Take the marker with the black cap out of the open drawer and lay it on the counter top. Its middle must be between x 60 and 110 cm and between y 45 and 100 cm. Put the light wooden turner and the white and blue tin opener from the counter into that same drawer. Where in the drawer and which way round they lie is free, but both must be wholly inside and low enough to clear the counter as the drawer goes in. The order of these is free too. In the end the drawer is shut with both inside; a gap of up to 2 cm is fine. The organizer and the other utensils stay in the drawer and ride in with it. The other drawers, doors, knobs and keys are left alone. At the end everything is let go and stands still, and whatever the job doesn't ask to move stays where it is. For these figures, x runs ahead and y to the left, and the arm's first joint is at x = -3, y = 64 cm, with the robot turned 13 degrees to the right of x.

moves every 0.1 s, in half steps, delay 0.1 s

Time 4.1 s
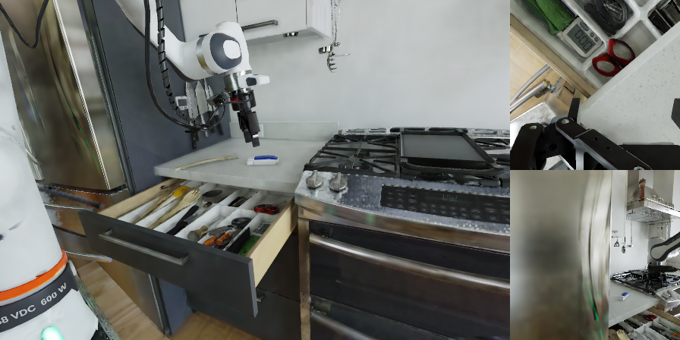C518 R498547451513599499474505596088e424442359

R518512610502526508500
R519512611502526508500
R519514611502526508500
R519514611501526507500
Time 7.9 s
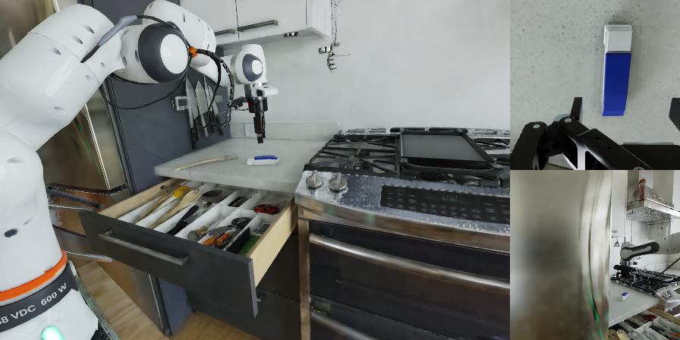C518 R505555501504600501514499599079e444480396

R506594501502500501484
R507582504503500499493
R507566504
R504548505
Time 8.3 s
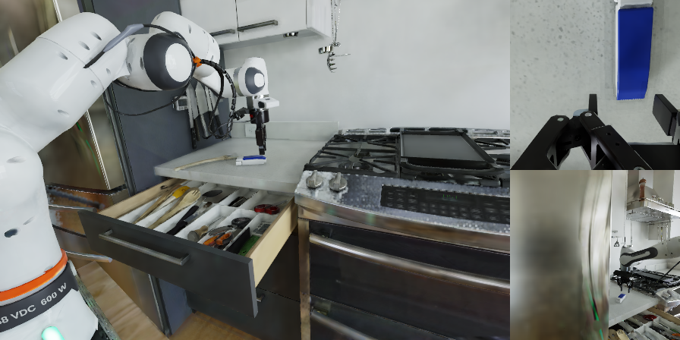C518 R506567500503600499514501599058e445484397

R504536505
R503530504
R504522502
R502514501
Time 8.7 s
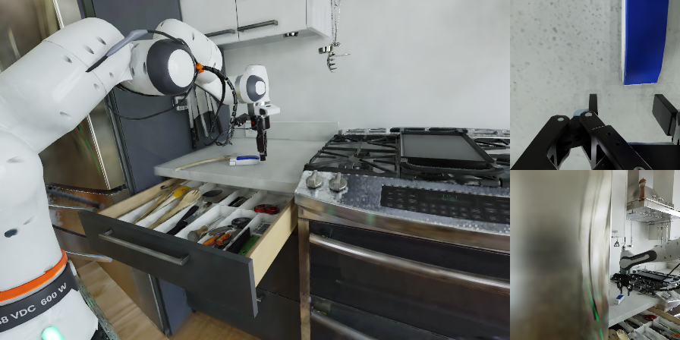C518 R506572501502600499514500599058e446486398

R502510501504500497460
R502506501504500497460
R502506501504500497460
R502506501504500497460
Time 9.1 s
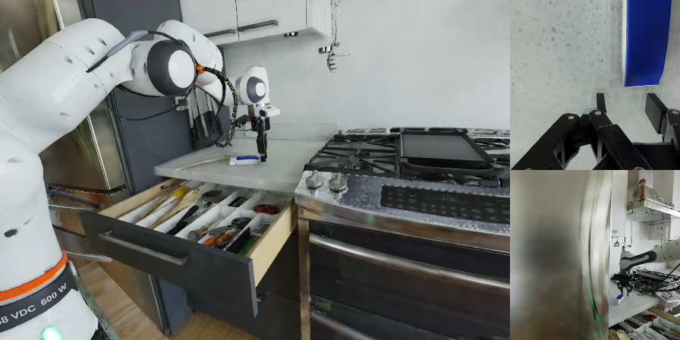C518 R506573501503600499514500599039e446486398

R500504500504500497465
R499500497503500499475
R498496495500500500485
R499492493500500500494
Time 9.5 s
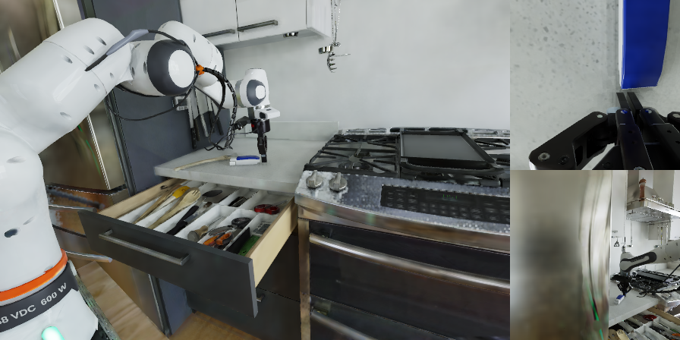C518 R507575502504600501514498599003e446486398

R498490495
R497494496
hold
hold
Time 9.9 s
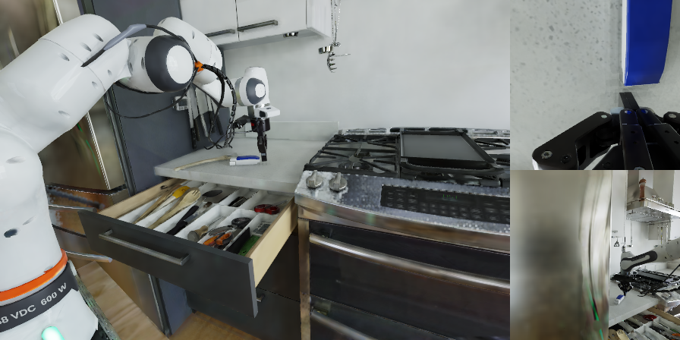C518 R506573501504600501514498599000e446484397

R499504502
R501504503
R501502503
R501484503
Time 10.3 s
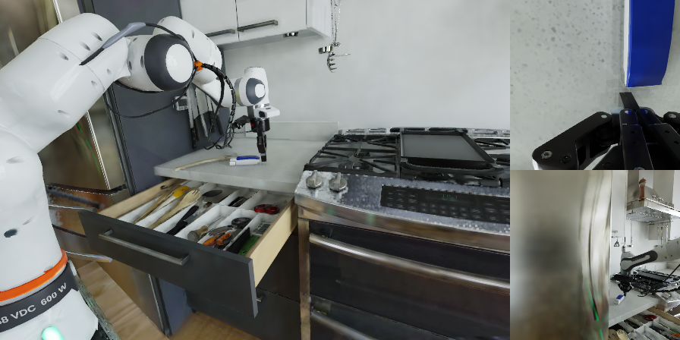C518 R506573500504600501514498599000e445484397

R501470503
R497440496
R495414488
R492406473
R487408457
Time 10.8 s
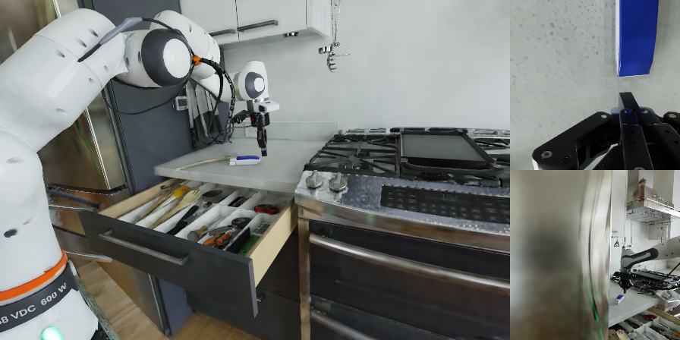C518 R507566501505600503514496599000e445481396

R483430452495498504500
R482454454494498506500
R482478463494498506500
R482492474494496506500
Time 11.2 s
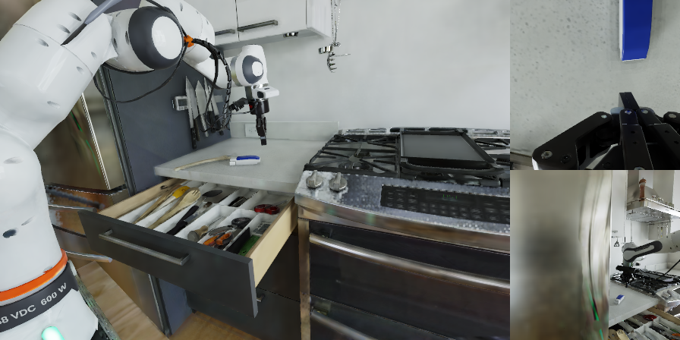C518 R507555497506600503515496599000e443473392

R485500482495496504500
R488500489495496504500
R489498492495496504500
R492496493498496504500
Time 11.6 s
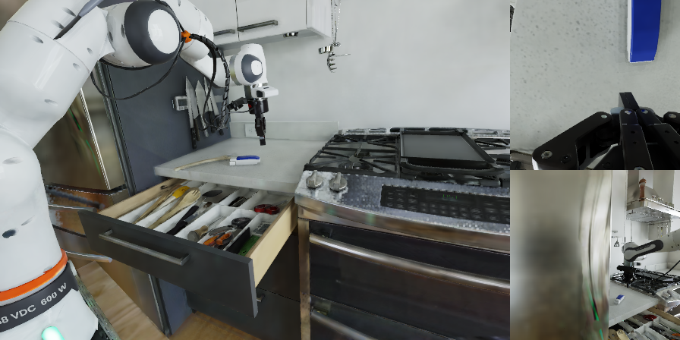C518 R506555495505600502515497599000e443471391

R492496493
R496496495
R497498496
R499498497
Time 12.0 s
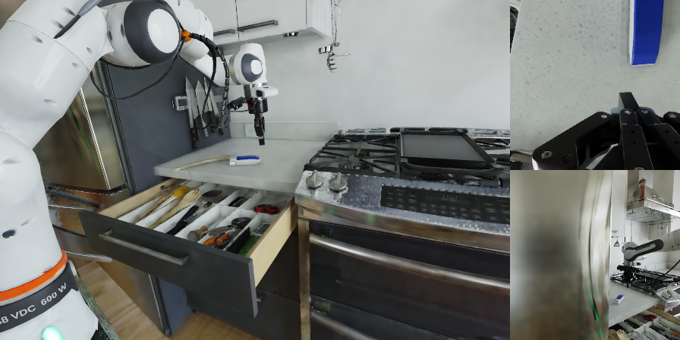C518 R505555495504600502514498599000e443471390

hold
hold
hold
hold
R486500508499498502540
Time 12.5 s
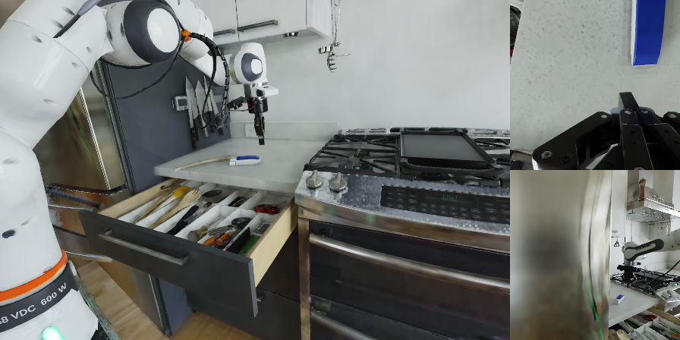C518 R505554494504600502514498599000e443471390

R474500518499496502540
R455500532499494502540
R446498541499494502540
R447498544497494501540
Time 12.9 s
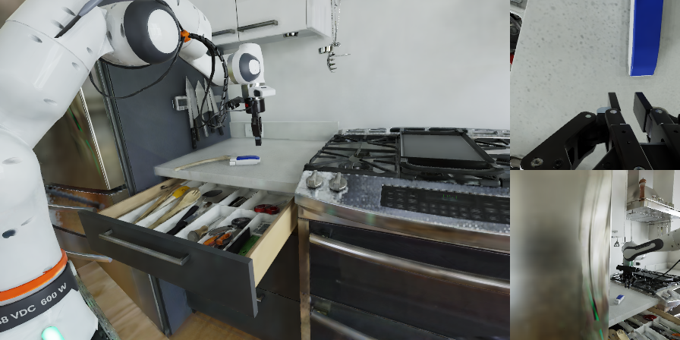C518 R501555496502600501511498599026e442471391

R455498541497496501540
R467498539500498500540
R478502536500500500539
R486506534500502500530
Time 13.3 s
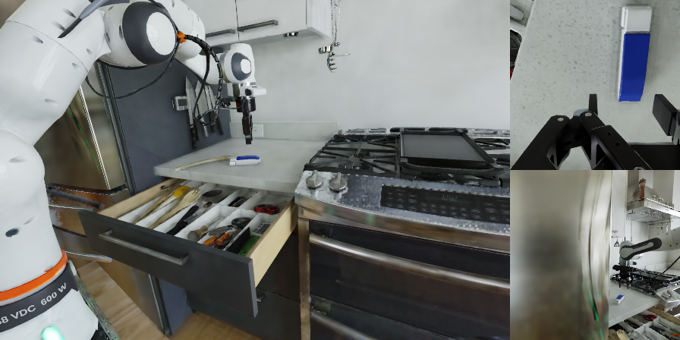C518 R492553500501600500507500600062e439471392

R490508531500502500521
R494508531500502500511
R493508530
R492508532
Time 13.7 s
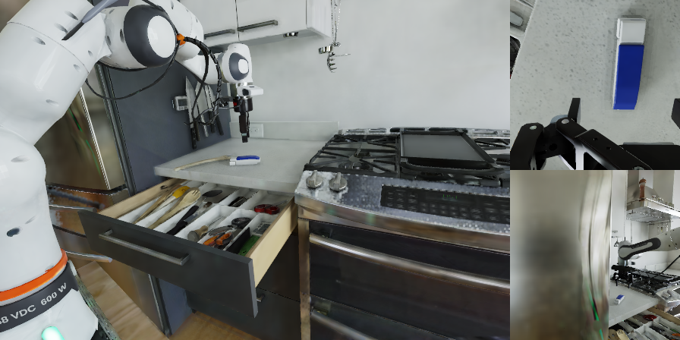C518 R489553501500600500505500600087e439472393

R492508532
R495506529
R500506525
R505506521
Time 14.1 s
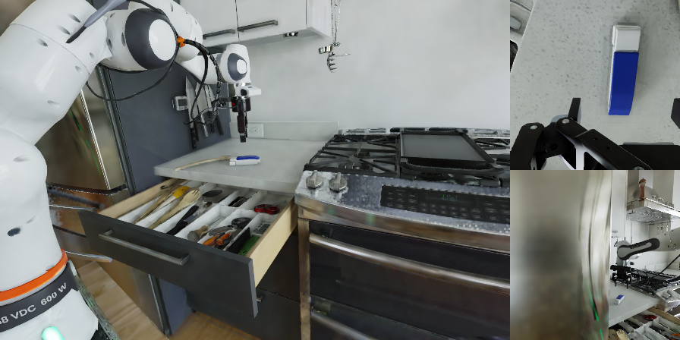C518 R487553503499600500504500600087e438473394

R506508519
R507508517
R507508517
R507506517
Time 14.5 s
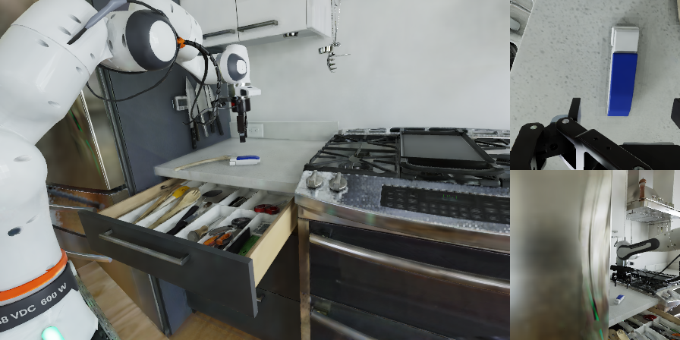C518 R487554503499600500505500600087e438474395

R507500515
R508496511
R509492505
R507494499
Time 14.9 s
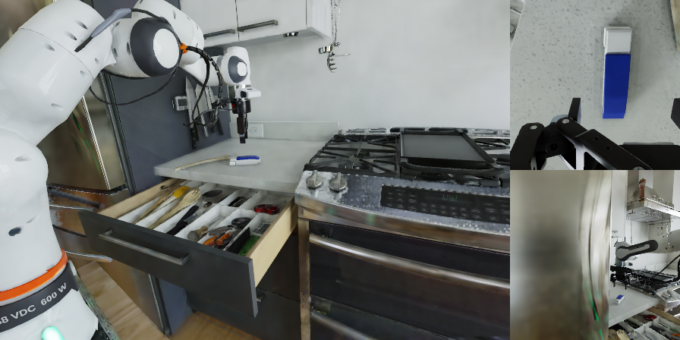C518 R487555506499600500507500600087e439476396

R504496497
R502498496
R500500496
R500500496
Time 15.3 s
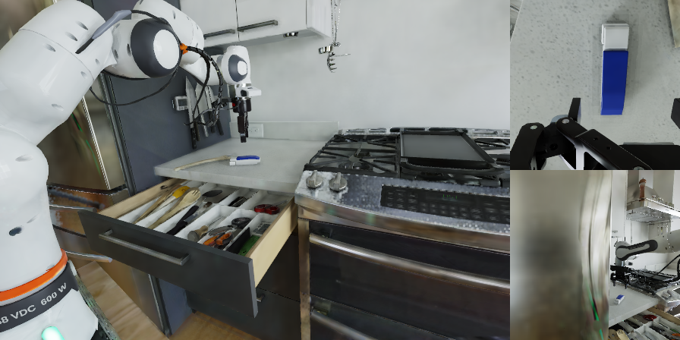C518 R488554506500600500507500600087e439477397

R500500496
R500500496
hold
hold
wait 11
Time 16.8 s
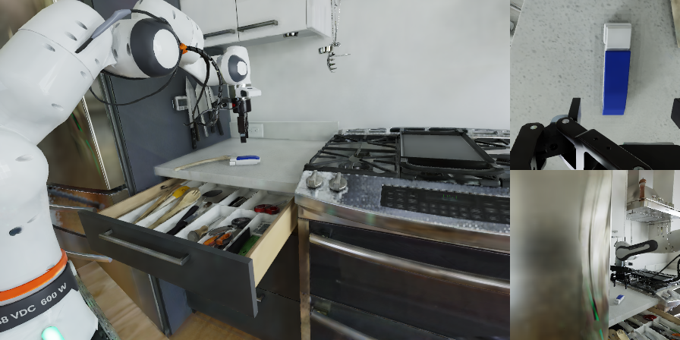C518 R488554506500600500507500600087e438476397

hold
hold
hold
hold
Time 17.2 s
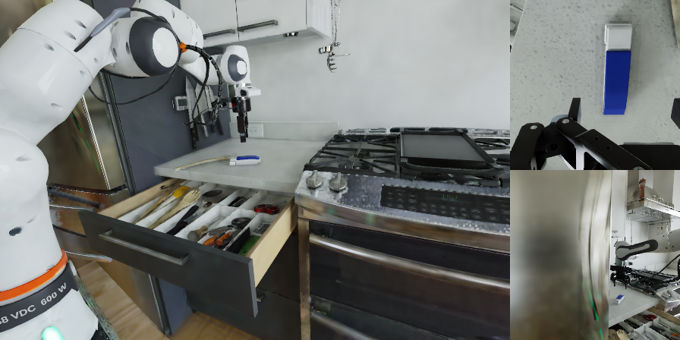C518 R488554505500600500507500600087e438476396

R501524503500500500470
R499548502500500500470
R501576503502500501474
R503596506503500499484
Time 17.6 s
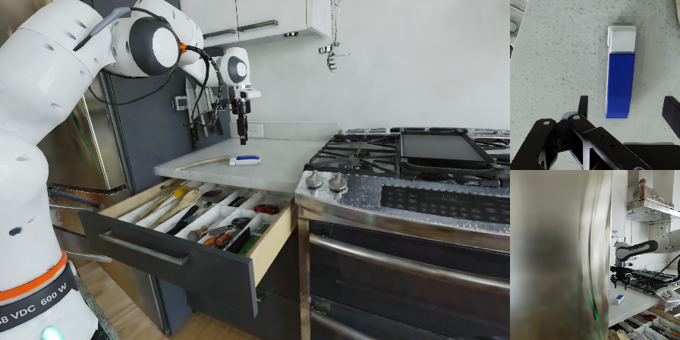C518 R487557504500600499506501600069e438476396

R504582509503500499494
R505568512
R507552513
R507540515
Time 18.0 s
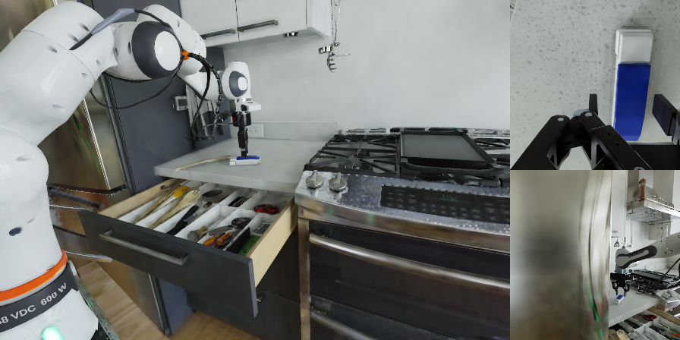C518 R487569503499600498506502600057e439478397

R507536515
R507528515
R507520515
R507514515505502498460
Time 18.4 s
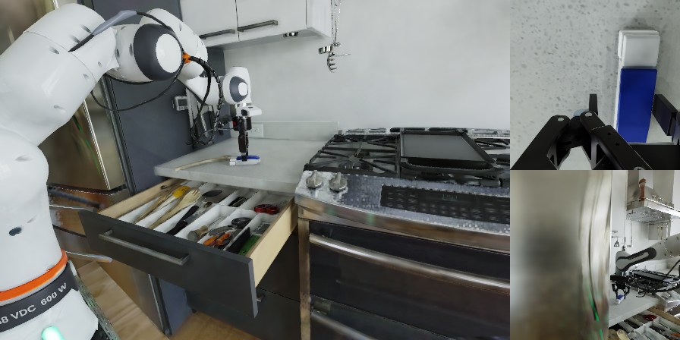C518 R487572503499600498506502600057e439478397

R507510515505502498460
R507510515504502500460
R505508512503502499460
R504508509502502501465
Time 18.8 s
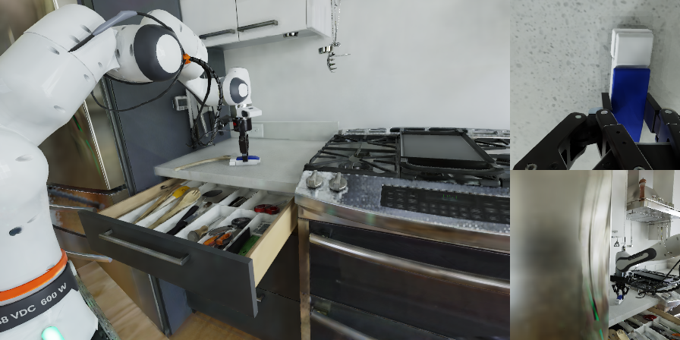C518 R487572504500600499506501600033e439479398

R502502508502500501468
R502502508502500501468
R502502508502500501468
R502502508
R502502508
R502502508
R502502508
R501486507
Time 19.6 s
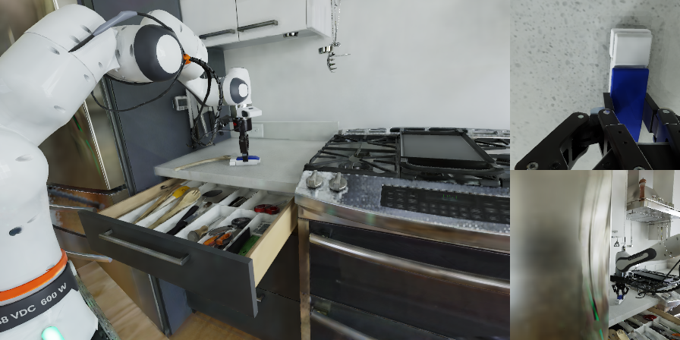C518 R487572504500600499506501600032e439479398

R502470505
R499440497
R498412487
R497400469
